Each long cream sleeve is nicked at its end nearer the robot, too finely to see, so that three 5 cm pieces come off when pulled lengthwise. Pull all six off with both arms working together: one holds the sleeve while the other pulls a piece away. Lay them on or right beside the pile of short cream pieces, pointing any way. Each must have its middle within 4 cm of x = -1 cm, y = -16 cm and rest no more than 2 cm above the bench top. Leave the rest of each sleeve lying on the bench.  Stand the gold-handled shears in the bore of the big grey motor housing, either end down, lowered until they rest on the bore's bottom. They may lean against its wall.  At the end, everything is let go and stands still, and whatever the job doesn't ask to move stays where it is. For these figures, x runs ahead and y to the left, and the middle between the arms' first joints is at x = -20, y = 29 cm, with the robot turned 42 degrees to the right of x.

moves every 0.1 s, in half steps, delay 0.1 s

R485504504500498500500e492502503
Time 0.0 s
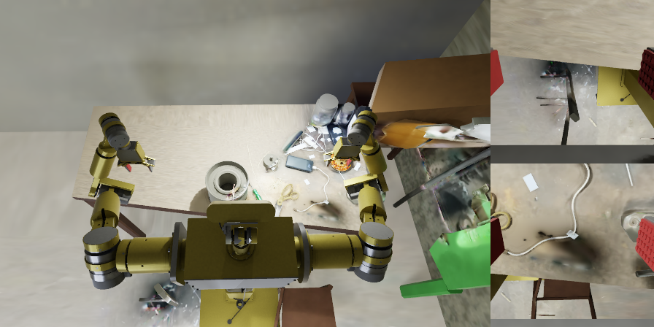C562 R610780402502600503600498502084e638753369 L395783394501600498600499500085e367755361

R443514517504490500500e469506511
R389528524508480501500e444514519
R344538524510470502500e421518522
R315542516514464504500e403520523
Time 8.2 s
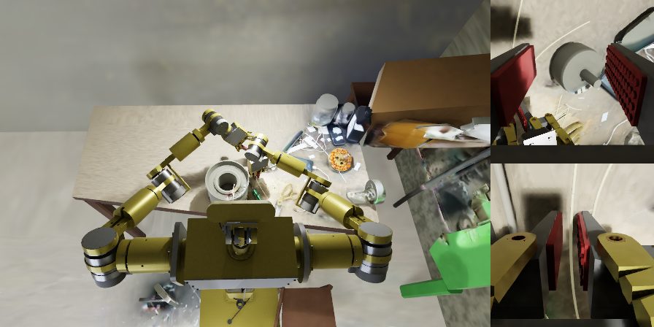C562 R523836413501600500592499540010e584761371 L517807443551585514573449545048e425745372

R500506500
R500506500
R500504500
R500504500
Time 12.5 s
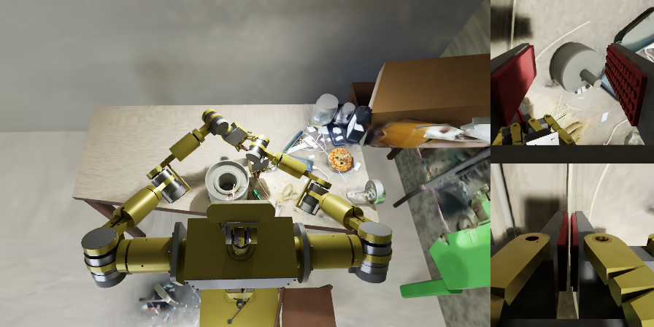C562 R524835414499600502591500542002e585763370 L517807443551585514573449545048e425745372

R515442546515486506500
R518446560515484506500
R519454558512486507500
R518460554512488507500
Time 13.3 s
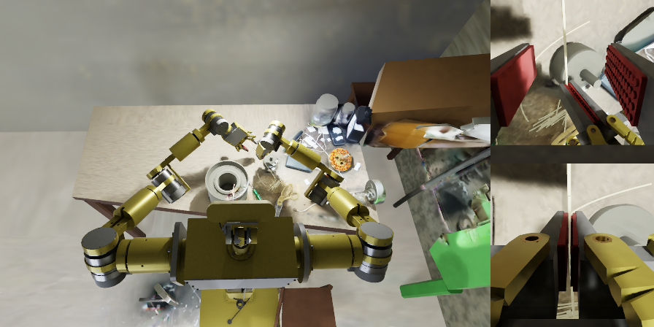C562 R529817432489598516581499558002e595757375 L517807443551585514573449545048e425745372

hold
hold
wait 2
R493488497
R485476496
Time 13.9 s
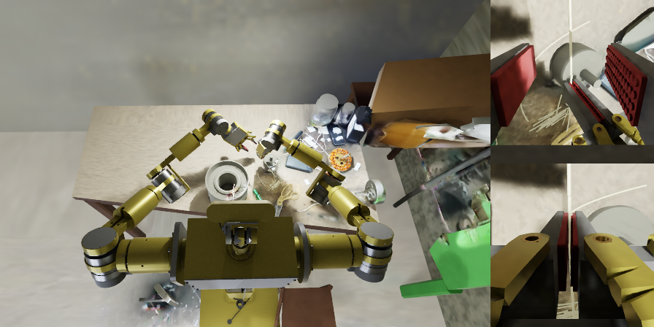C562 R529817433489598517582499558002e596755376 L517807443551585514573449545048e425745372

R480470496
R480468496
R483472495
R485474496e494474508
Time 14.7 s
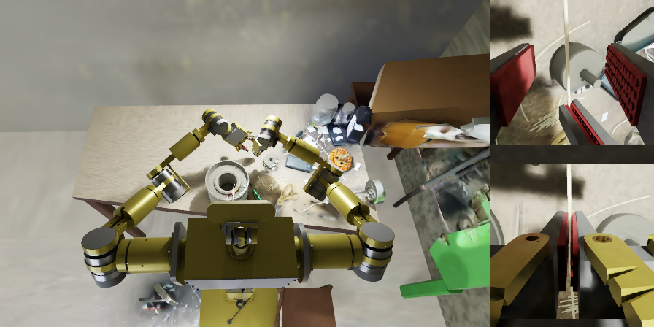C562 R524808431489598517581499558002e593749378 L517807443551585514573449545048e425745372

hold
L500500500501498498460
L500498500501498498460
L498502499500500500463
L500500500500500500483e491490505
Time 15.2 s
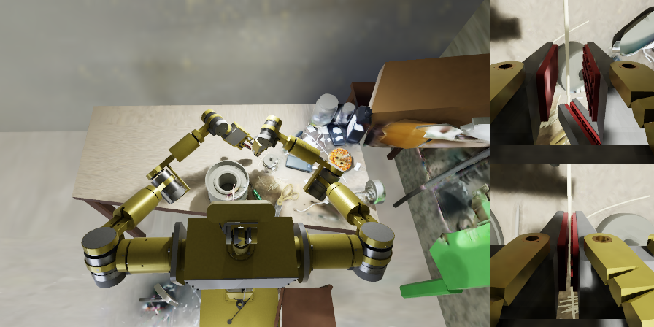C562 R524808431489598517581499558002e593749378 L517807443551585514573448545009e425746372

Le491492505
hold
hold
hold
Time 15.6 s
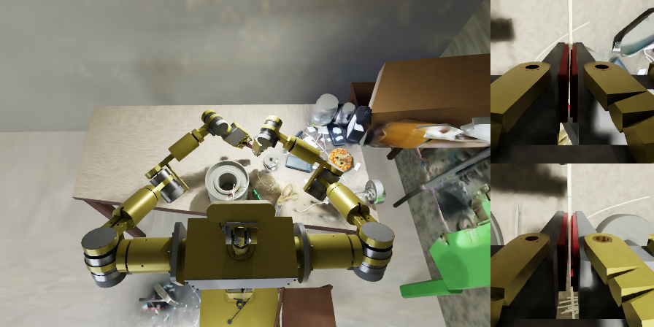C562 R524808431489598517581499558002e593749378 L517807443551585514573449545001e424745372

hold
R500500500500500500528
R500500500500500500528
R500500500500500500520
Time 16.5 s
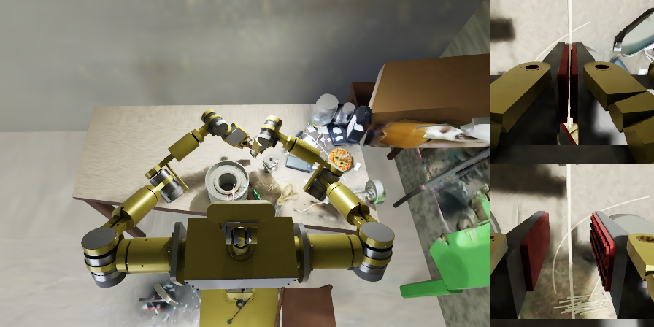C562 R524808431489598517581499558029e594750378 L517807443551585514573449545001e424745372

R525524472504500502500e539544486
R537532459506500502500e551558478
R543534447e558564473
R544534438503498503500e558562466
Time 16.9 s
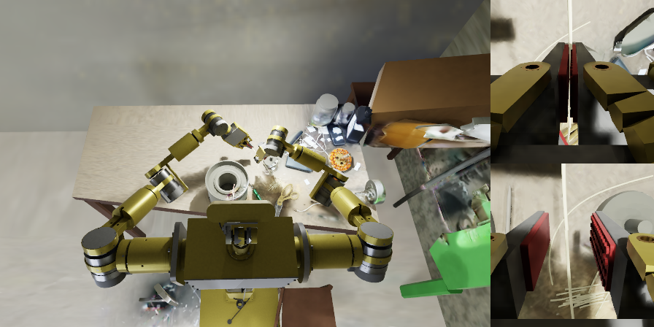C562 R530812424488597520582499558029e601758375 L517807442551585514573449545001e424745372

R539528440505498504500e556556465
R531522448e546544470
R519512465501500503500e526526481
R508504486e513512490
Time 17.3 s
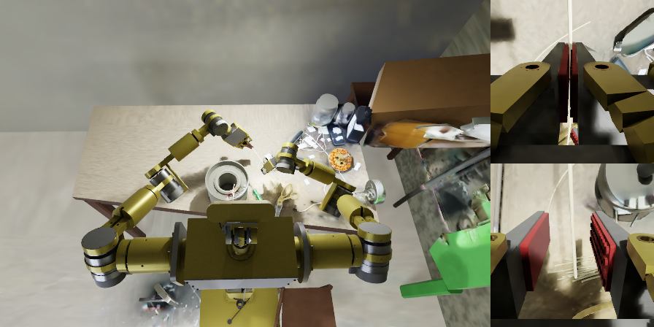C562 R537817413485596522581499558029e611768369 L517807442551585514573449545001e424745372

R503502497
hold
hold
hold
R501500503500500500472
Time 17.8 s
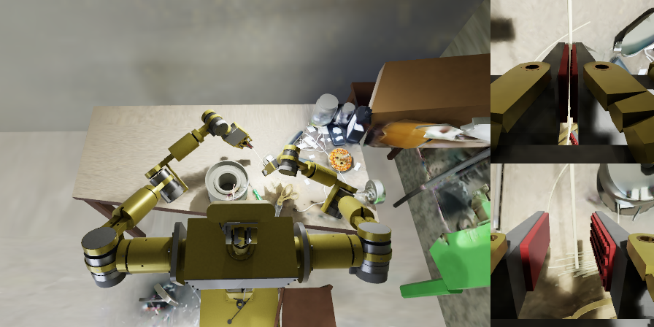C562 R538818412485596522581499558029e612770368 L517807443551585514573449545001e424745372

R505500504500500500472
R506500502500500500483e489514491
Re486514492
R500502496
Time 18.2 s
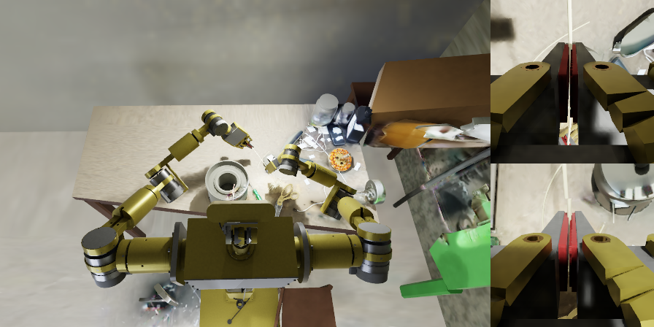C562 R539818413485596522581499558001e612771367 L517807443551585514573448546001e424745372

R502504494
R505504493
R505502493e482524481
R505502493e478528480
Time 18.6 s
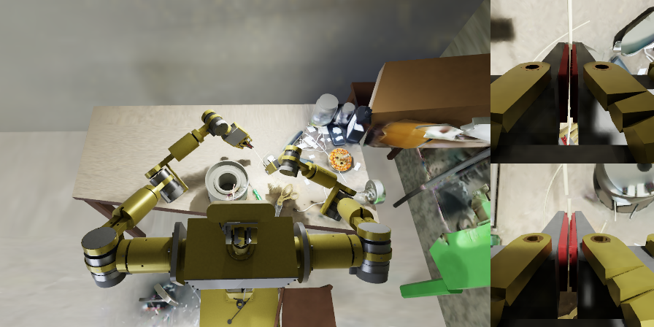C562 R539818412485596523581499558001e612772366 L517807442551585514573448546001e424745372

R499504493
R507496490
R512486483
R507490490e492508492
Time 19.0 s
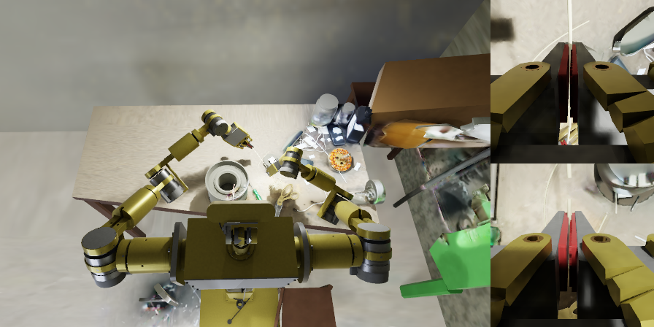C562 R540817410485596522581499558001e609776363 L517807442551585514573448545001e424745372

Re488508493
hold
hold
hold
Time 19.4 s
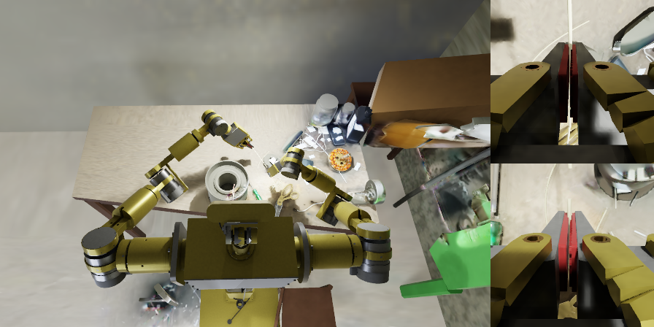C562 R541817409485596522581499558001e610778361 L517807442551585514573448545001e424745372

R517542501e524520480
R553618494e573552438
R566634483e582554426
R541572485e543526462
R511516494
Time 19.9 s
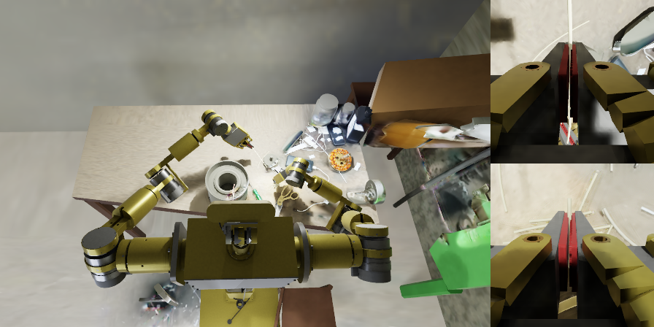C562 R550836407485596522581499558001e620785352 L517807442551585514573448545001e424745372

hold
hold
hold
R499500502500500500530
R500500500500500500530
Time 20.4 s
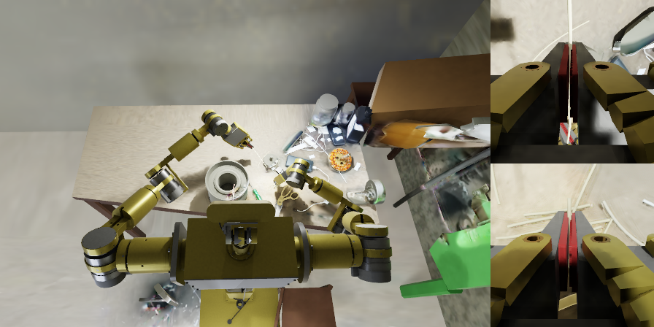C562 R550837407485596522581499558003e620785352 L517807442551585514573448545001e424745372

R484484502500500500524
R469468506500500500506
R456452516
R449444522
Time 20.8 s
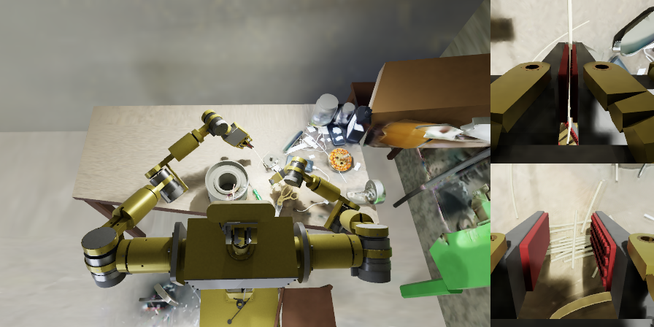C562 R546832408485596522581499558029e616783355 L517807442551585514573448545001e424745372

R446438534
R447438542
R457446545
R466454544
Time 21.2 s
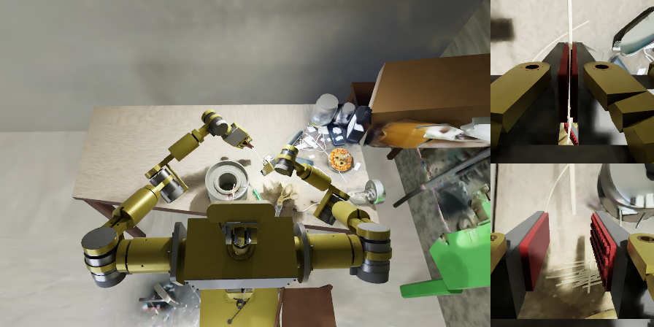C562 R536820415485596522581499558029e605775363 L517807442551585514573448545001e424745372

R474466535
R481474524
R490486513
R496494505
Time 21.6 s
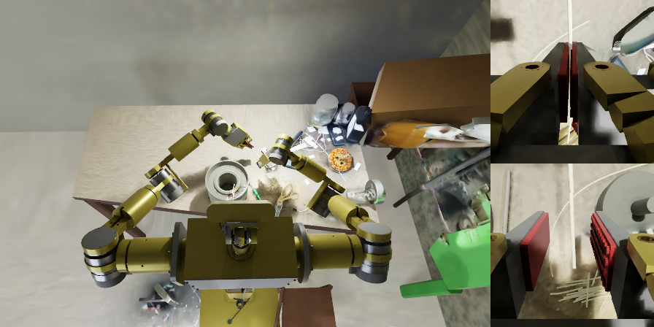C562 R531814421485596522581499558029e599769368 L517807442551585514573448545001e424745372

hold
hold
hold
R502500501500500500471
R506500502500500500471
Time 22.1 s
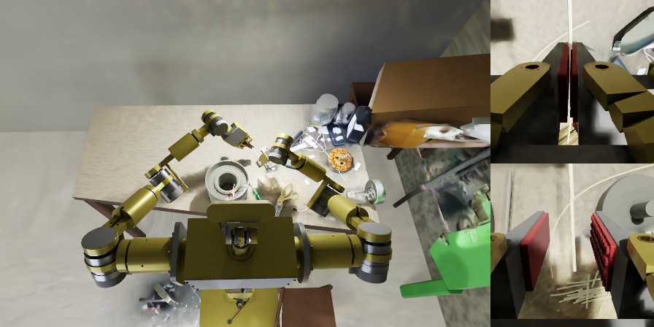C562 R531813422485596522581499558029e599769369 L517807442551585514573448545001e424745372

R504500502500500500483
Re507492505
R503502497e511494505
R506502496
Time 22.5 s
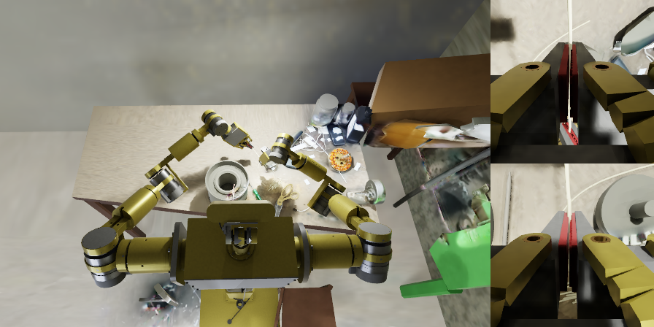C562 R531813422485596522581499558001e600768369 L517807442551585514573449546001e424745372

R507502494
R505502493
R505502493
R504502495
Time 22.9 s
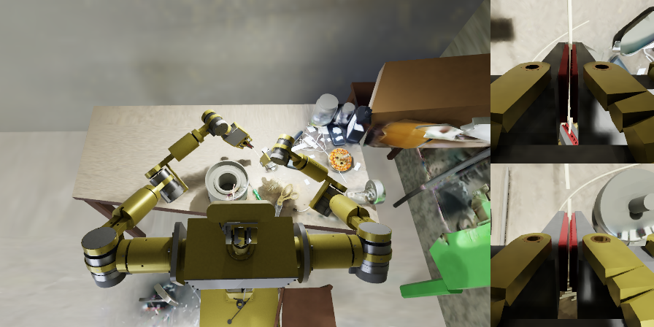C562 R532814421485596522581499558001e601768369 L517807442551585514573448545001e424745372

R508494491
R513486484
R507492490
hold
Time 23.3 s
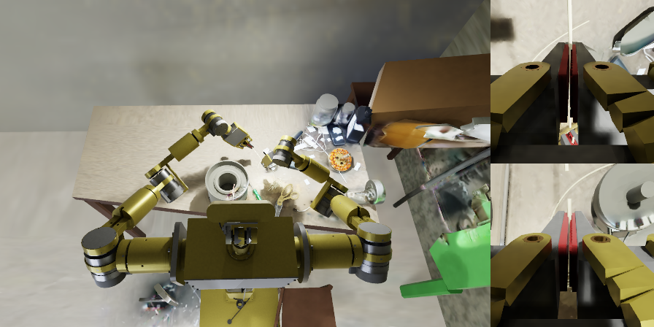C562 R534812418485596522581499558001e603769368 L517807442551585514572448546001e424745372

hold
hold
R522532494e524522484
R569602471e579568443
R605648443e617590405
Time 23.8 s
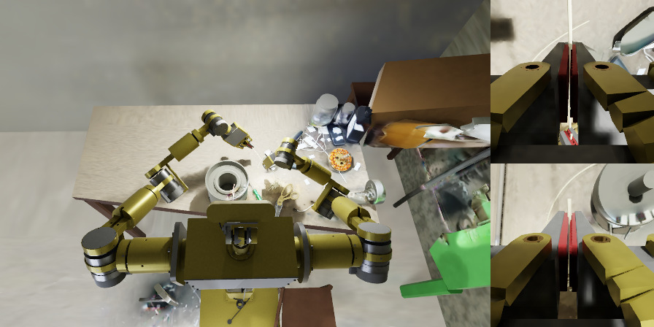C562 R537818417484596523581500558001e607772365 L517807442551585514572448546001e424745372

R590620438e598568414
R544554464e543526460
R508512491
hold
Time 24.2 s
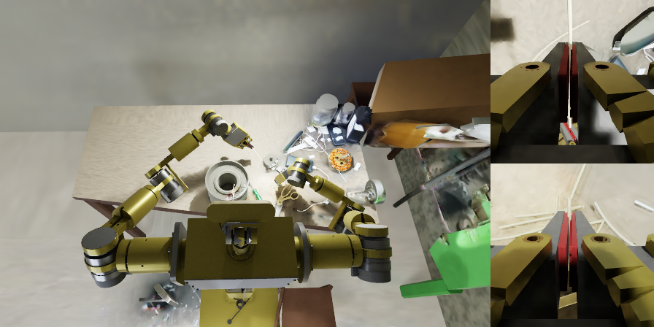C562 R551837408485596522581499558001e622784352 L517807442551585514572448546001e424745372

hold
hold
R500500500500500500530
R500498500500500500530
R485486509500500500524
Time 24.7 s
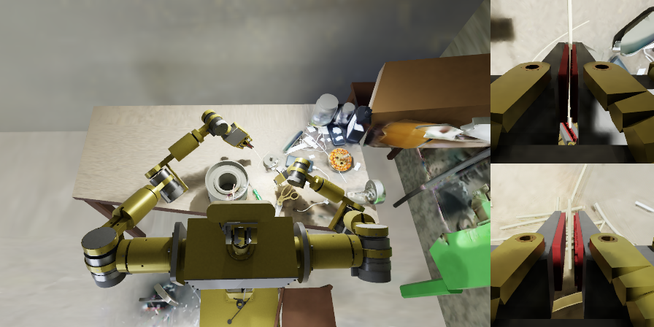C562 R551837408485596522581499558015e622784353 L517807442551585514572448546001e424745372

R468476519500500500506
R451462529
R442454534
R437448540
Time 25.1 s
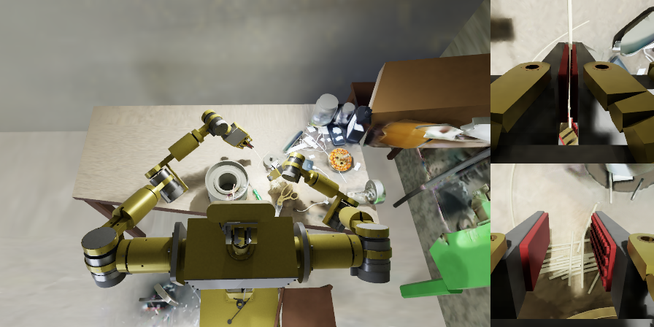C562 R543830413485596522581499558029e614780358 L517807442551585514572448546001e424745372

R435446544
R440442548
R446442551
R457448549
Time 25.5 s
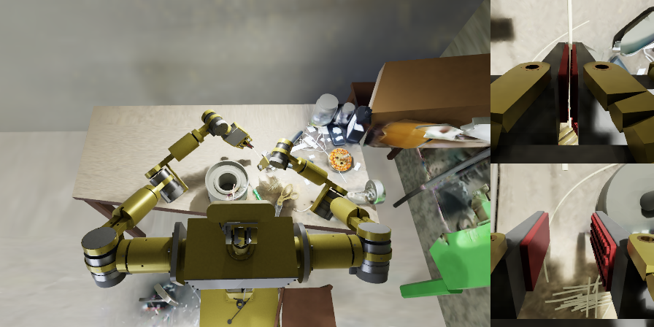C562 R531820422485596522581499558029e602771367 L517807442551585514572448546001e424745372

R466454544
R474466535
R480474526e493450525
R490486513e505466519
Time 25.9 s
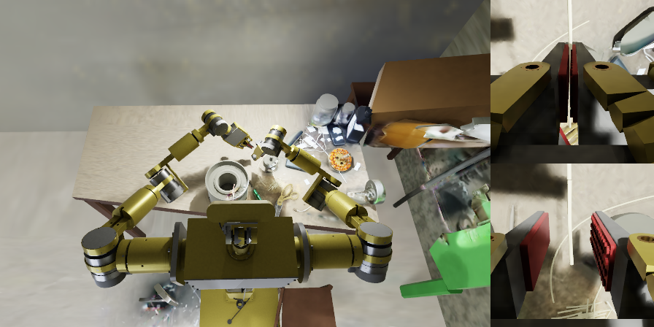C562 R525812430485596522581499558029e594762372 L517807442551585514572448546001e424745372

R502494505
hold
hold
hold
R504500502500500500471
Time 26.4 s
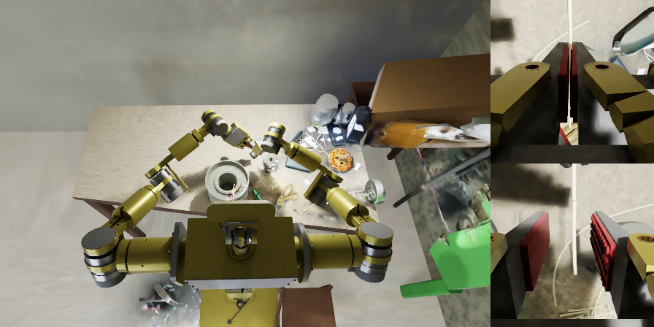C562 R523810431484596522581500558029e595757375 L517807442551585514572448546001e424745372

R506500502500500500471
R503500503500500500483
hold
R503500497
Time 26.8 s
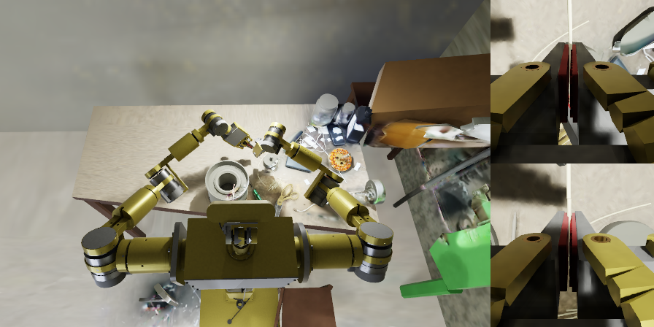C562 R524810432485596522581499558001e595757375 L517807442551585514572448546001e424745372

R508502492
R506502492e514494504
R505502493e513494506
R508500497
R503502497
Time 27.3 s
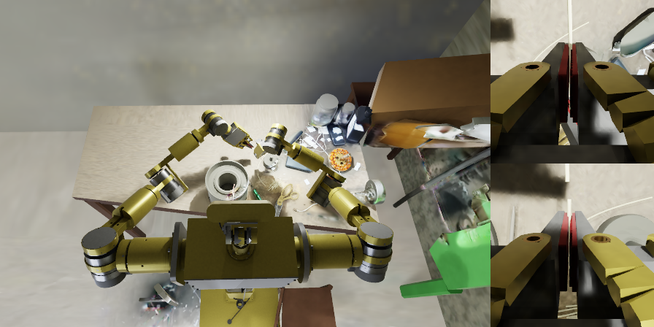C562 R525811430485596522581500558001e598757375 L517807443551585514573448545001e424745372

R507494490
R512486483
R508490491
R503498499
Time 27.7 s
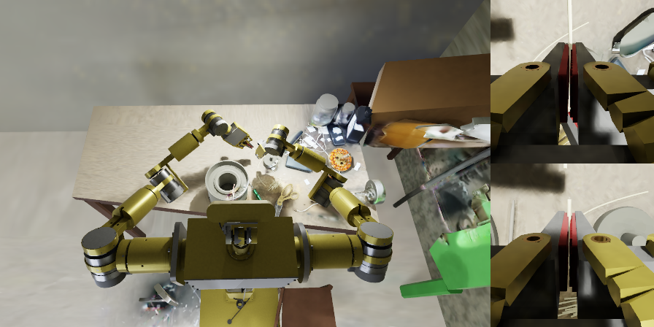C562 R527809429485596523581499558001e599758375 L517807443551585514572448546001e424745372

hold
hold
R512514497e511512494
R542550483e542542479
R575590463500502500500e580574456
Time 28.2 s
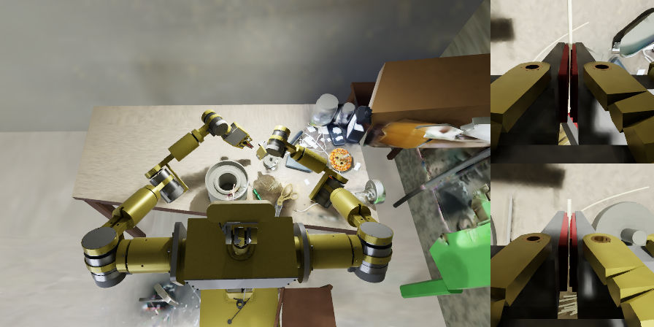C562 R529812427485596522581499558001e603761373 L517807443551585514572448546001e424745372

R596612439e602586435
R599608423e607580424
R584586421e591560426
R553554442e558534451
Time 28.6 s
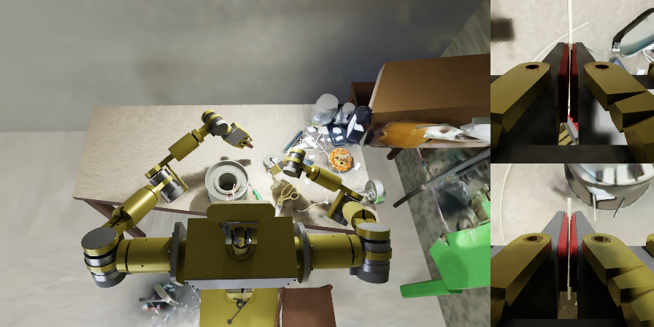C562 R547832415485596523582499558001e620776361 L517807443551585514572448545001e424745372

R522522475e521512481
R505504493
hold
hold
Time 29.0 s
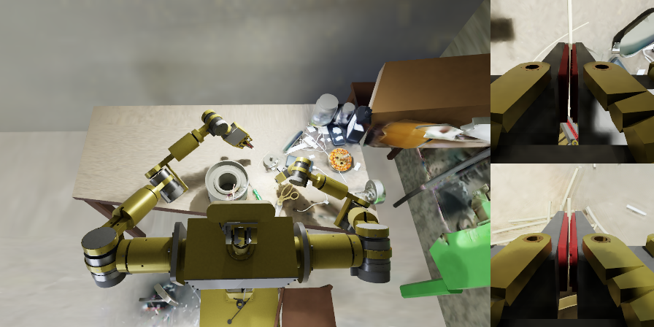C562 R552837409485596522582499558001e627779356 L517807443551585514572448546001e424745372

hold
R499498502500498500520
R500498500498498499520
R494484499498500499517
R487470501e465506507
R471466501493496495500e439498521
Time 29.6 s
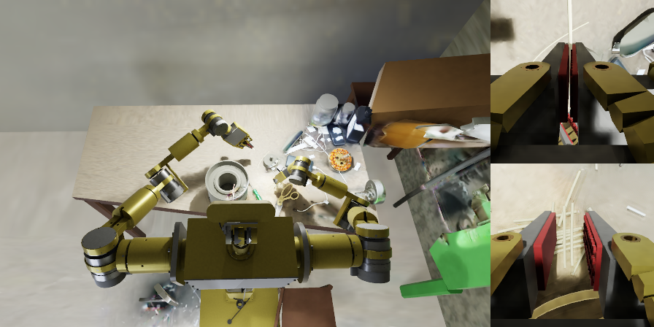C562 R552834409486597522581499558019e625778357 L517807443551585514572448546001e424745372

R456466496488494493500
R447464501488494493500
R448468499489494491500
R454472500490494493500
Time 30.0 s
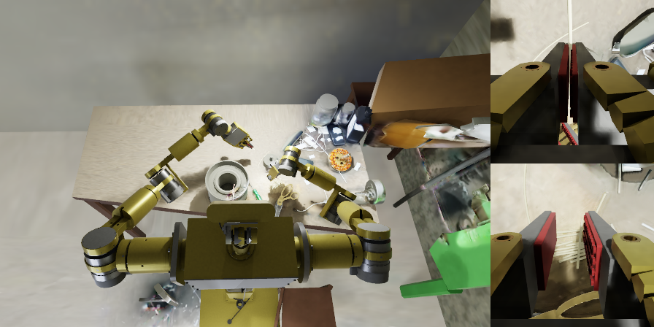C562 R543828409490599514580499561019e611775364 L517807443551585514572448546001e424745372

R461474500492494494500
R480484500e466488509
R494494499e486502498
hold
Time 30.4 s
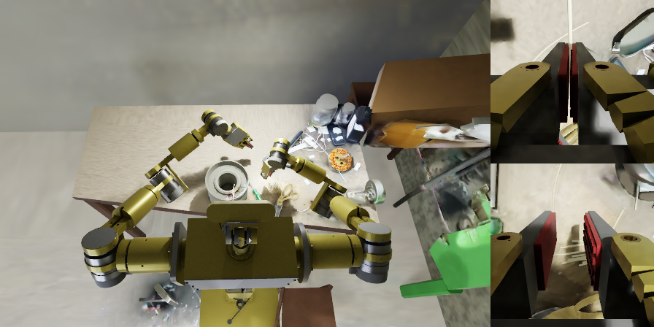C562 R537824409494599509578499563019e601770368 L517807443551585514572448545001e424745372

hold
hold
L492534514498496499499e498506499
L465610541498486499499e493520495
L432668556500480500499e486534492
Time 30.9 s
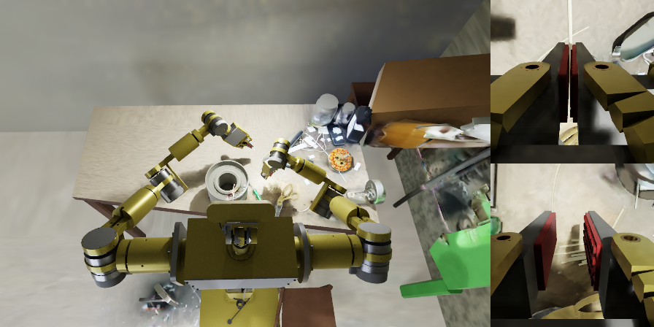C562 R537824409494599509578499563019e601770368 L516812446552584516571448547001e424745372

L432644542499484502499e490528493
L463566515498492504499e500510496
L493512501
hold
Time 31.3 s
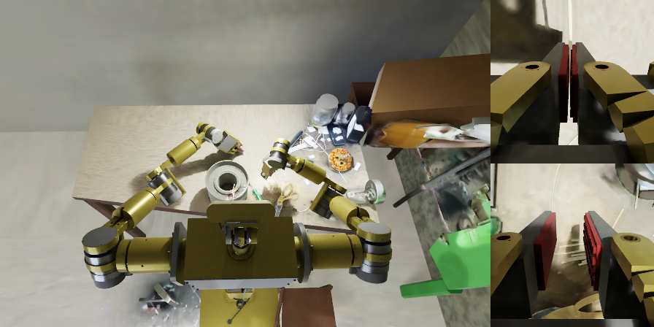C562 R537824409494599509578499563019e601770368 L505835453549585520567449554001e422750371

hold
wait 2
L500500500501500498515
L500500500500500500515
L501484498498498499513
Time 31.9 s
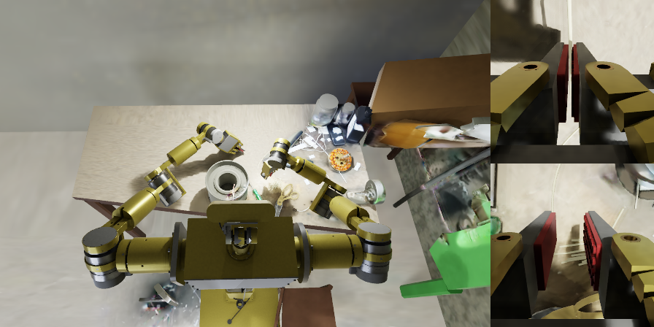C562 R537824409494599509578499563019e601770368 L506835453549585520567448554007e422750371

L499466502
L502450501493490497535
L501438498485482496534
L516428489483478493525
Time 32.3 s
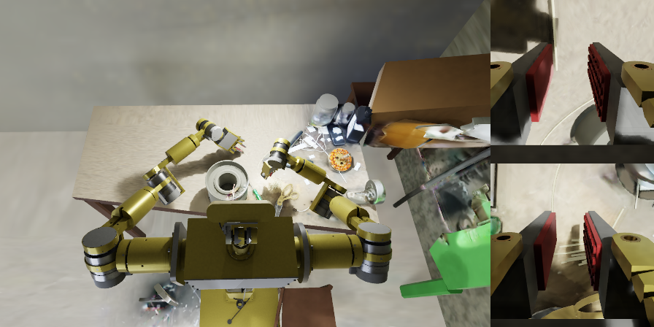C562 R537824409494599509578499563019e601770368 L506827452549585519563451560034e420748372

L527424479482474492506e491472511
L535436469481476494500e499474508
L538446466483478495500
L537458470485482494500
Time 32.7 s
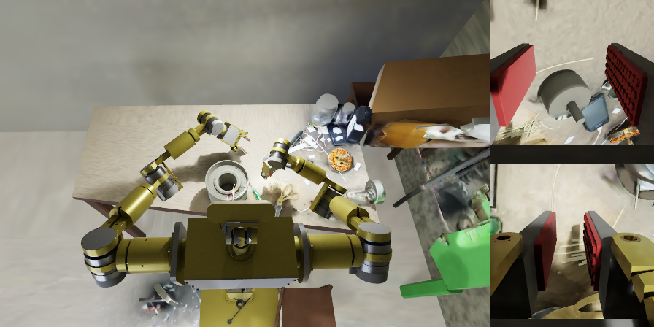C562 R537824409494599509578499563019e601770368 L511813447550585516546458578048e420743374

L528468475489486495500
L514482487494494498500
L504496495
hold
